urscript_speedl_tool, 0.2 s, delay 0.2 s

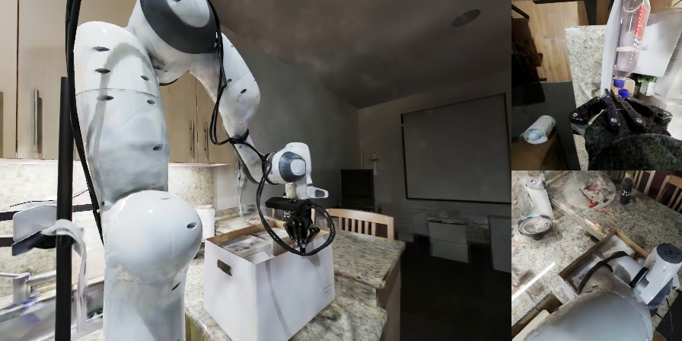R 139 249 601, 0 100 -2, -65 1 76, 4. Camera 502, 0 -3 100, 100 4 0

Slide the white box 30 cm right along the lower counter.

speedl(in_tool([0.001, -0.008, 0.024, -0.02, 0.00, 0.01]), a=5)
rq_move(255)
